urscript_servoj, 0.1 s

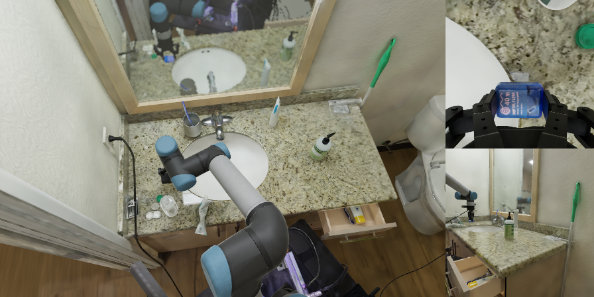R joints -190 -59 86 -117 -90 201, -13 680 57, 0 0 -100, -86 52 0, 47. Camera -154 208 1213, 29 35 -89, 77 -64 0
servoj([-3.3216, -1.0317, 1.5053, -2.0427, -1.5669, 3.5029])
rq_move(113)

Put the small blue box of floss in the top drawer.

servoj([-3.3306, -1.0346, 1.5105, -2.0446, -1.5669, 3.4939])
rq_move(232)
